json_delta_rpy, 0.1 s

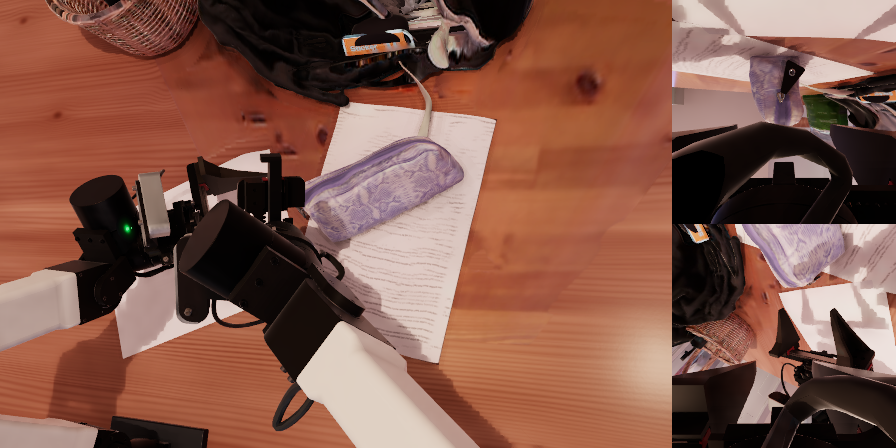R 282 83 183, 49 60 -64, -85 17 -50, 49. L 315 139 82, 34 -88 -33, 93 38 -4, 87. Camera 150 -250 744, 20 40 -89, 9 -92 -39

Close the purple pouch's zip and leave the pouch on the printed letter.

{"right": {"position": {"x": 0.1, "y": -0.1, "z": -0.4}, "grip": 0.57}, "left": {"position": {"x": -0.7, "y": 2.5, "z": 1.6}, "grip": 1.00}}
